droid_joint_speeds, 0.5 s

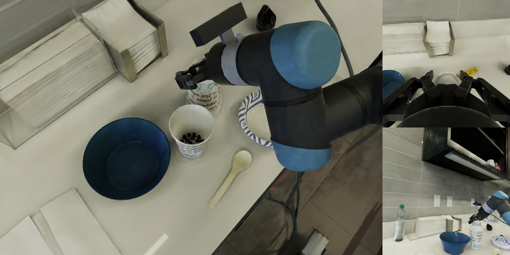R joints -196 -74 118 -177 -78 -11, 667 -2 119, 70 1 -71, 0 -100 -1, 73. Camera 391 230 548, 35 -28 -89, -64 -77 -2

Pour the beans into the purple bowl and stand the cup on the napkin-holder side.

[-0.03, -0.34, 0.18, 0.12, 0.02, -0.03, 0.14]
